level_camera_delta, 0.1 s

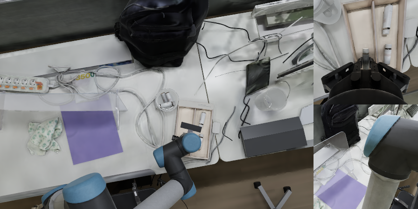R 137 1322 -40, 0 100 0, 97 0 -25, 22. Camera 1370, 0 99 10, 100 0 0

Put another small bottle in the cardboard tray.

R500510500500500500478
